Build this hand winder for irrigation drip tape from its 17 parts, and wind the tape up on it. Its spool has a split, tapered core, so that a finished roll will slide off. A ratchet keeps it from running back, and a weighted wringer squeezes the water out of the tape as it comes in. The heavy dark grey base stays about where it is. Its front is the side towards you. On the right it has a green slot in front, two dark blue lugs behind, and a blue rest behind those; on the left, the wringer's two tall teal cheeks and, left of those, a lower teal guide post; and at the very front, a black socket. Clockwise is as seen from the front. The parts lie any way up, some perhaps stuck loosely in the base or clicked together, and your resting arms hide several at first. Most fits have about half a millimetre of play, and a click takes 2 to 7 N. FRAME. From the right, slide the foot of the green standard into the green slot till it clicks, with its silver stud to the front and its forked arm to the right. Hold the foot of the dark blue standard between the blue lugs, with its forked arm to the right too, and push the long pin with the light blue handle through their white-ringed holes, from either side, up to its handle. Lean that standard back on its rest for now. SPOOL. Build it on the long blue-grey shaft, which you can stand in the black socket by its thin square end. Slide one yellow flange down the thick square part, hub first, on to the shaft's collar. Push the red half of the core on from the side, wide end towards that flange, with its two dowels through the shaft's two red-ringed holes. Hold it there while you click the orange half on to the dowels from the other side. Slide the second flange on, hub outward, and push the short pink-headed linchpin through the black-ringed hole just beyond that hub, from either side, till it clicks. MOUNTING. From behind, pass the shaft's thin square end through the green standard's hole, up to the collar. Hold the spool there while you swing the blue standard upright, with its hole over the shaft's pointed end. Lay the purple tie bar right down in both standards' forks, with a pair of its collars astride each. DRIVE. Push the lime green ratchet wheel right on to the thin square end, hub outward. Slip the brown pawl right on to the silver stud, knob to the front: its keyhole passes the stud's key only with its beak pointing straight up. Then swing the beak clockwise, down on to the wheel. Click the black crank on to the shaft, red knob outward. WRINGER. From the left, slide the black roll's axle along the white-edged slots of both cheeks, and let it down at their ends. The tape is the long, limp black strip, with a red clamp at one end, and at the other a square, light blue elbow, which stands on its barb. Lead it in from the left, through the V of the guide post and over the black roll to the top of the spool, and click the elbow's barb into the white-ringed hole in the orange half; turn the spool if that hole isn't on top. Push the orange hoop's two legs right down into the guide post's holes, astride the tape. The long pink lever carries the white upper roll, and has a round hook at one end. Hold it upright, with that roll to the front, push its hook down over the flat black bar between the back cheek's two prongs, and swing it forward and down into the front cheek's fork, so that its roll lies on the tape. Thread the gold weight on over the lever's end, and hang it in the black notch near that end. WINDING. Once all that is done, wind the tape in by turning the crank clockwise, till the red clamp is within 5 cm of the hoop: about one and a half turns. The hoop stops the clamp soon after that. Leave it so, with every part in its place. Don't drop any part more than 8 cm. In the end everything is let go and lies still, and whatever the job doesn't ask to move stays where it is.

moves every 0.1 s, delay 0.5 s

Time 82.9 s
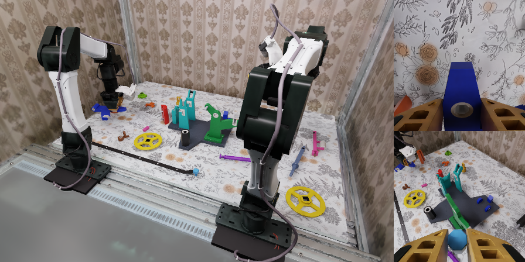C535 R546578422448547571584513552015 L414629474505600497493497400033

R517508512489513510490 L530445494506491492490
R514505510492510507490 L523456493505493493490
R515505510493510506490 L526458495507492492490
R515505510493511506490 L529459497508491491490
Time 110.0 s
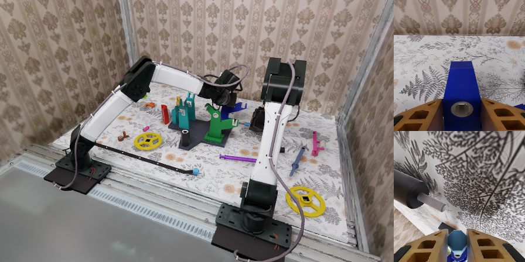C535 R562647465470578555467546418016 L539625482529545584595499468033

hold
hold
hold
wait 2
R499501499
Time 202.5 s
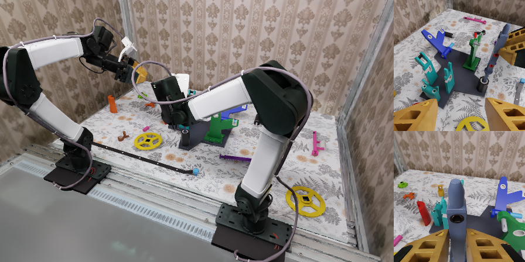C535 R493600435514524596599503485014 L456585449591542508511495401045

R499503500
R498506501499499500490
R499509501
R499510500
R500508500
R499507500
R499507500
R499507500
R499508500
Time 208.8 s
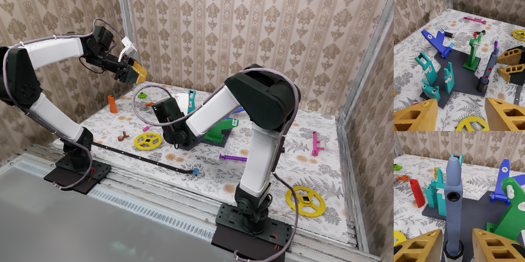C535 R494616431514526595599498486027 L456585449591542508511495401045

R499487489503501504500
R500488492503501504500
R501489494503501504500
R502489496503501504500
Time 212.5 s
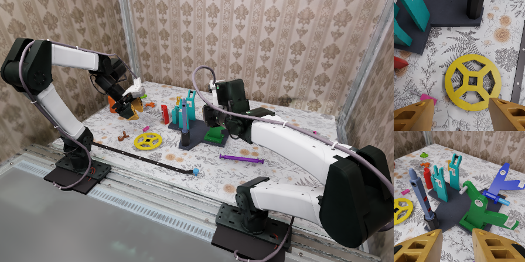C535 R517602415480538590598500522027 L446623445562578494491499400052

R501483496500477500500 L499514494500502504500
R502485496499476500500 L498511496499501504500
R505484497499476501500 L497509496499500504500
R507483497500476502500 L497509496498500504500
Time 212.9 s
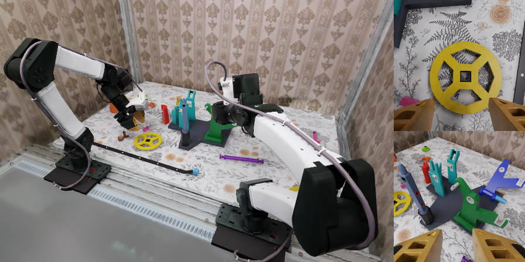C535 R524600415474541587596500528027 L446633442555583490484498401052

R508481498501477502500 L497508495498500503500
R507481498503478502500 L496508495498500503500
R501483497504481502500 L497507495498500503500
R500485497504483503500 L498505497
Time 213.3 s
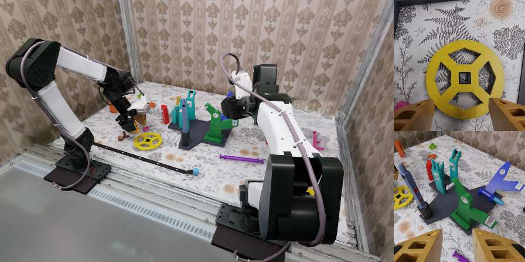C535 R531597415466545583593501538027 L447636441553584490482500402052

R499484497505485503500 L499502499
R502484500505487503500
R499487500504489503500
R498488500504491504500
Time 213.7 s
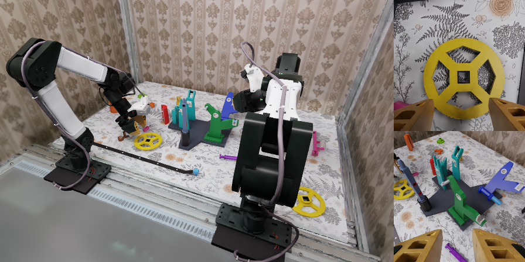C535 R538595416457549576588503548027 L446637441552585490482499402052

R499488500505492504500
R502487501505493504500
R501488502504493504500
R501488503505494504500
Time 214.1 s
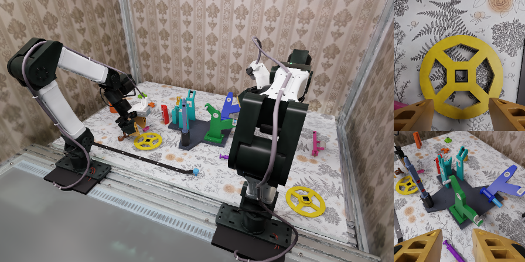C535 R541592416451549572583502555027 L446638440551585489482498402052

R501489503505494504500
R501490502505495504500
R499490502504495504500
R497490502504495504500
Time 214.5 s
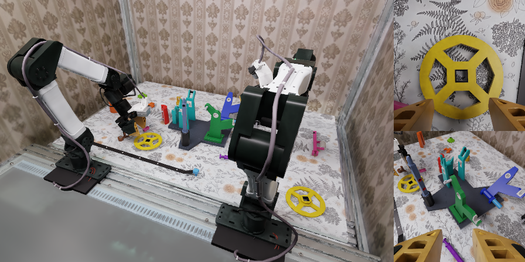C535 R542592416449549571582501558027 L446638440551585489482498402052

R497490502504495505500
R497491502504496505500
R497491502504496505500
R497491502504496504500
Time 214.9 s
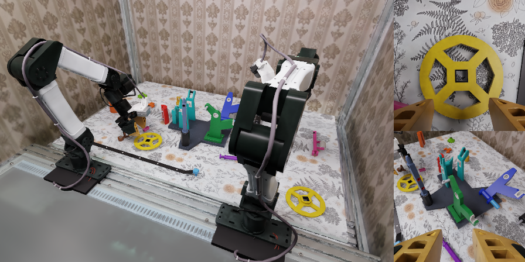C535 R543591416449549571581500559027 L446638440551585489482498402052

R497493501503497504500
R498495500502498503500
R498498499
hold
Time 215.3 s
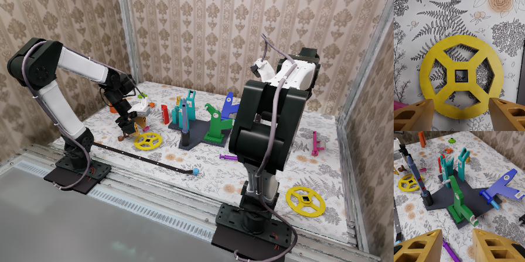C535 R543591417448548570580500560027 L446638440551585489482498402052

hold
hold
hold
L502502501
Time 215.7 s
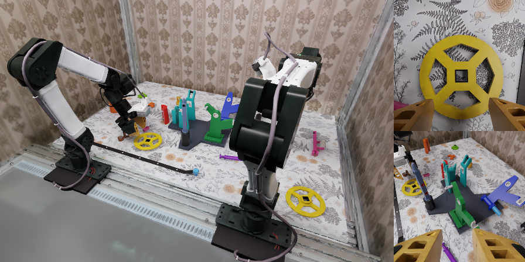C535 R543589417444544570579501562027 L446638440551585489482498402052

L504504502501499499500
L505506502
L505506501
L504509497
L504510495
L503510495
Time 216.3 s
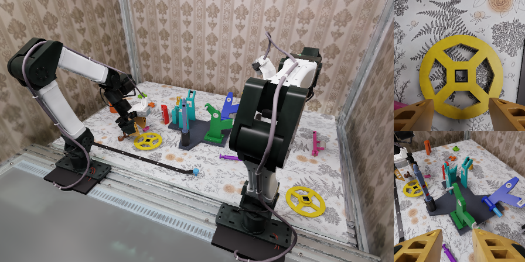C535 R542588417444543570578501562027 L446638441551586489482498402052

L503510496
L504511496
L503510495
L503511495
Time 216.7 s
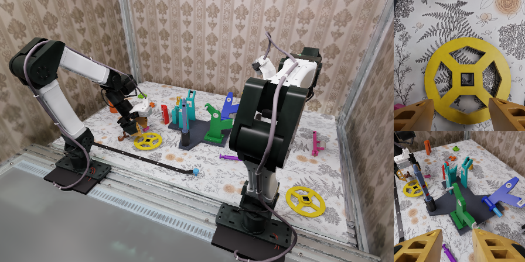C535 R542588417444543570578501562027 L448639442552585490483499401052

L503511496
L503511497
L503511497
L503510497
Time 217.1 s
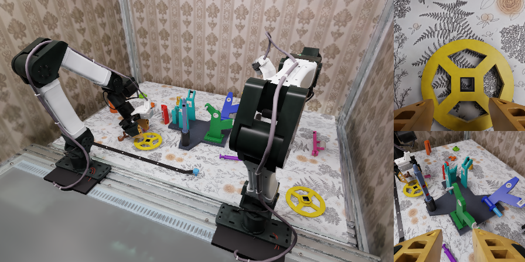C535 R542588417444543570578501562027 L449641441552585490483499401052

L503510496
L503511496
L503511497
L502511497
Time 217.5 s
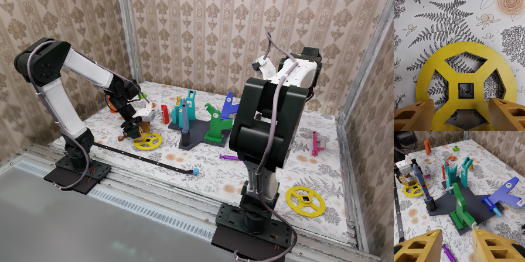C535 R542588417444543570578501562027 L450643441552585490483499402052

L501511496
L500511494500500502500
L500511493499501502500
L499508495
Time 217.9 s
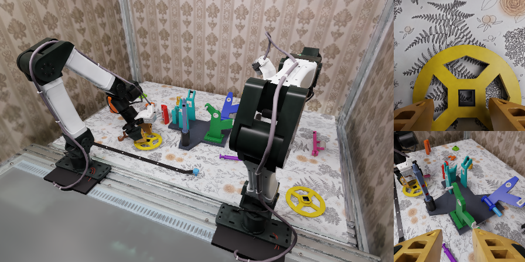C535 R543588417444544570578501562027 L452645440552585489483499402052

L498506496
L498504497
L498504497
L498504497
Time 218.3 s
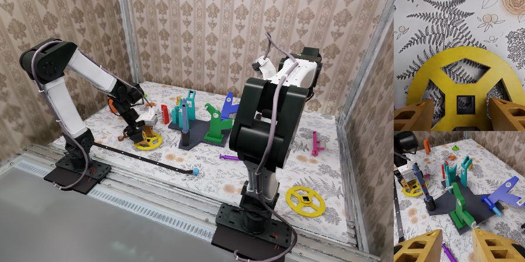C535 R543588417444544570578501562027 L453648440552585489483498402052

L498504497
L498504497
L498503497
L498502498
L498503498
L500500500500500500500
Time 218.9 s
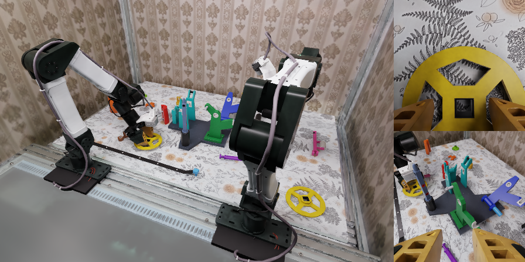C535 R543589417444544570578501562027 L453649439552585489482498402052

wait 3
L500500500500500500460
L500500500500500500460
L499500500500500501461
L499500500500500500461
L499500500500500501461
hold
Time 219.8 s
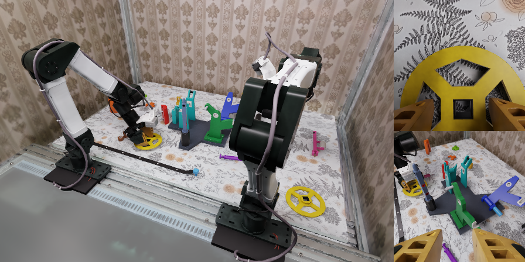C535 R543589417444544570578501562027 L453649439552585489482498402046

hold
hold
hold
R500494494498499501500 L497493496498500502490
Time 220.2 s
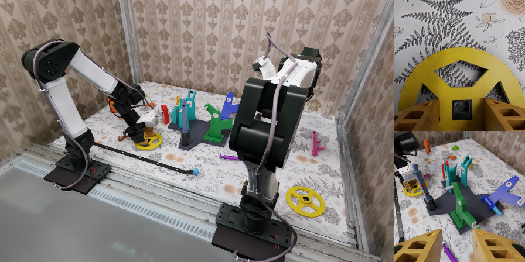C535 R543589417444544570578501562027 L453649439552585489482498402040

R499489488497498503500 L494485492495499503490
R507474489504497498500 L494468492495499503490
R513460494512497492500 L496451494496499503490
R507468498516495490500 L502440499
R498483499516492490500 L504438499
R492494500516491491500 L501445494
R489500501517491490526 L500447491497499501490
R488501503519491488526 L500446491497499501490
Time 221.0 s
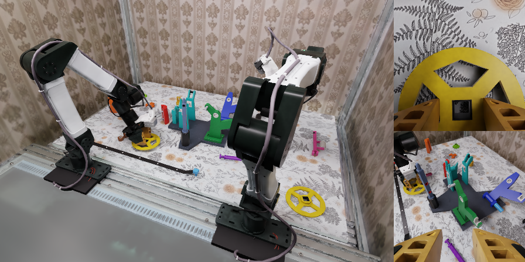C535 R544585414445545570579502561027 L451646437549586486482494402040

R488500505520491487514 L501447491
R488499507520491487500 L502446492
R489499508521491487500 L502446491
R489499509521491487500 L502444491498498500490
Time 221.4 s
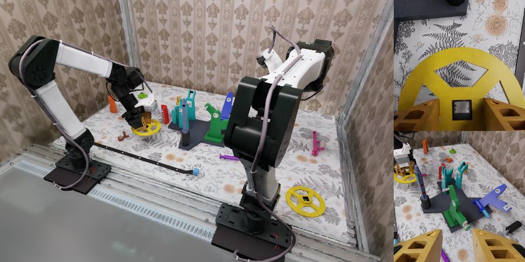C535 R546582414446542573577488563033 L453630439549586488483496402040

R489499509521491486500 L503443492
R488497508521491486500 L504445492498497500490
R489497508521492486500 L504449492498497501490
R489498508521492487500 L509453493498497501490
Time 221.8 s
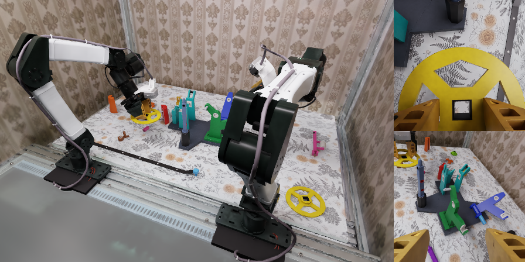C535 R542586414446538575571473565052 L455617439548587487483495402040

R490498508521493487500 L512455495499497500490
R491498508520493486500 L516455497500496499490
R493494507518494488500 L511465498500496499490
R494494508518495488500 L518472497500496499490
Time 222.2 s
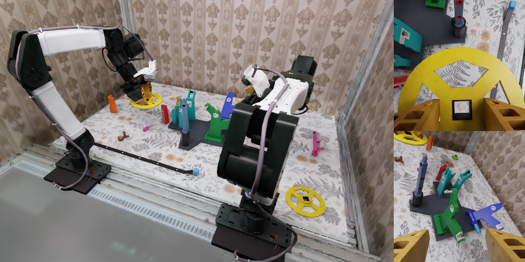C535 R538589415443533576563458565052 L457600439549586490484498401039

R493497507518495488500 L526477496500495498490
R491500507518495487500 L536475496501495497490
R493497507516496489500 L531477498502495496490
R494498508517496488500 L533484499502494496490
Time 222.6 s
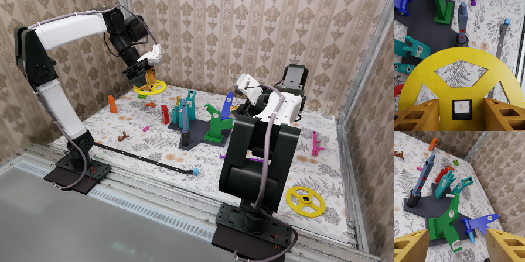C535 R535592415441527576555445563052 L463587439550586492485500401039

R493499508518496488500 L537492498501494496490
R491503508519495487500 L546495497502494496490
R494498507516496489500 L538493501502495494490
R493497508520496487500 L536493502503494492490
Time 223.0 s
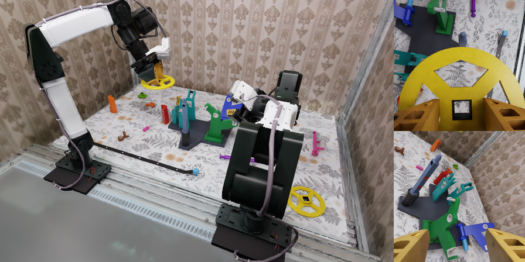C535 R532594416438524575547435560052 L471582437549587492486499401039

R490499508523495485500 L536495501504494491490
R485505508525493483500 L533502499503496492490
R485505508527493482500 L527511498501498494490
R486502510529493482500 L517515503500497497490
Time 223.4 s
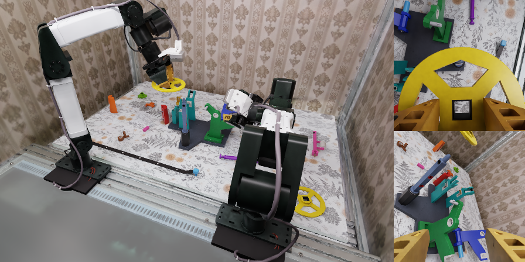C535 R529597417436521574540427555052 L481584434546588492489497401039

R486502510530493482500 L513512504500498497490
R486504511529493482500 L512503504501499496490
R485503510529494482500 L511498503502500495490
R485501512527495484500 L510494503502500495490
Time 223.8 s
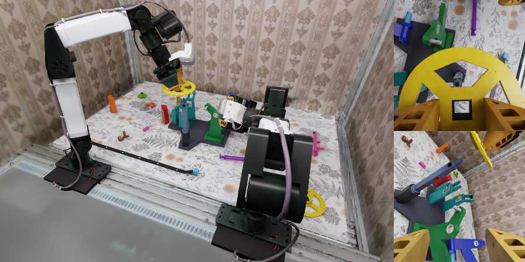C535 R524601417432517572528416546052 L488586431548587495491499400039

R487499512525496486500 L509494503502500495490
R492494512521498490500 L509494503502500495490
R494492512517500493500 L509494503502500495490
R493492511514500494500 L507494502501500496490
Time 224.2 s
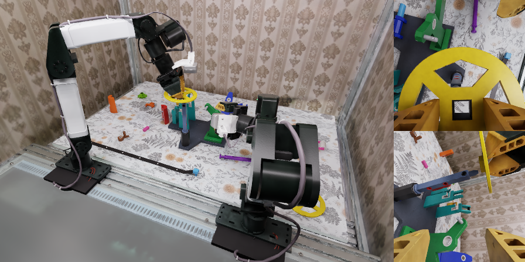C535 R519606418427513567512406531052 L490592431546588494493497400039

R492494510511500495500 L505495501
R494495509509501496500 L503497501
R495496509507501497500 L502497500
R494497508506501498500 L501498500
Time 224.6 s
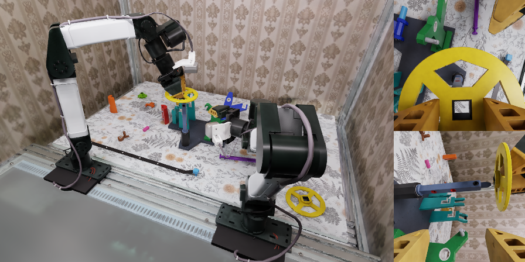C535 R515609420424511564501402518052 L491592432548588495493498400039

R493498507505500498500 L500498500
R495497507505500498500 L500498499
R498495506506501498500 L500498499
R500494506506502498500 L500498499
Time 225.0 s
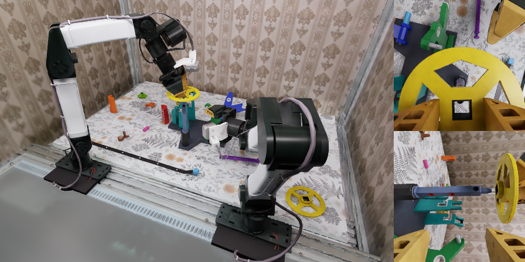C535 R512609421423510563498401513052 L492591432550587496493499400039

R500493506506502498500
R500493506506501499500
R499493505506501499500
R499494505505501499500 L500498500
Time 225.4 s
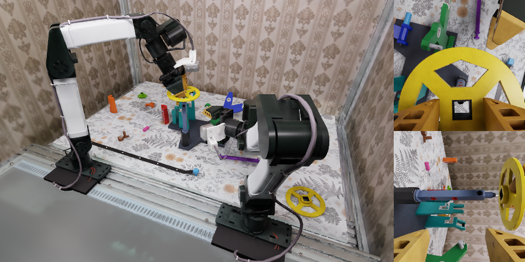C535 R510611422423511562497401514052 L492591432550587496493499400039

R500495503504501499500
R501497503
R501498502
hold
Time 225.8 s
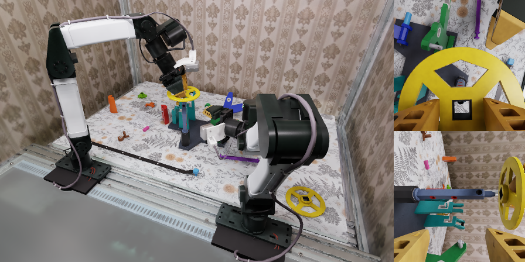C535 R510610422423510563497401512052 L492591432550587496493499400039

hold
hold
hold
hold
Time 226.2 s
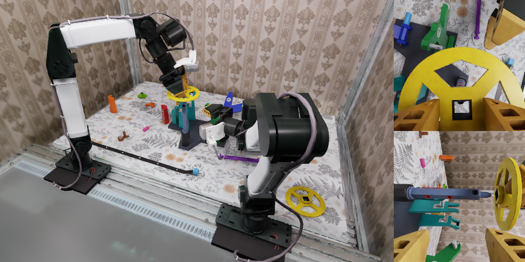C535 R510609423423508564496400508052 L492591432550587496493499400039

hold
hold
L501499499500500499490
L501498499500499498490
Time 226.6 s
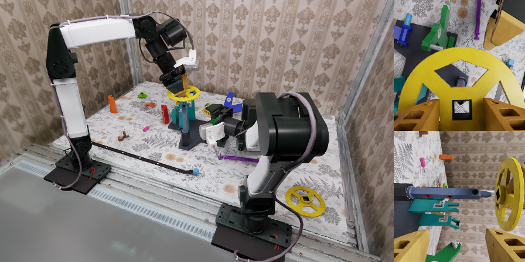C535 R510609423423508564496400508052 L492591432550586496493499400039

L501500500
L501502502
L501503502
L501505501
L500507500
L499509500
L498510499
L497510499499499500490
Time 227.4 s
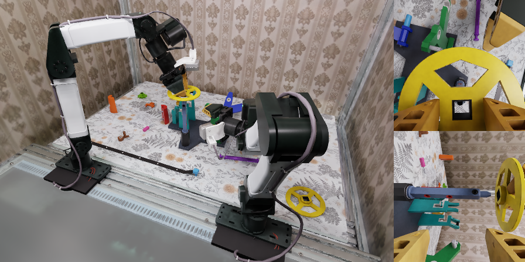C535 R510609423423508564496400508052 L493591432551586495493499400039

L497508499
L498504499
L498502499
L498502499
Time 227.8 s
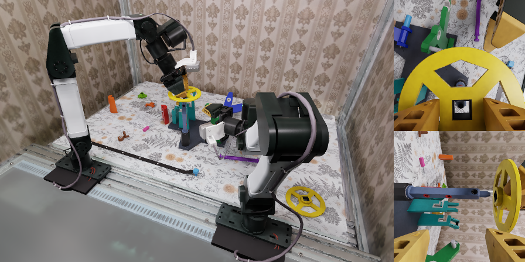C535 R510608423423508564496400508052 L493592432551586495493499400039

L497502499
L497502499
L497500499
L499496500
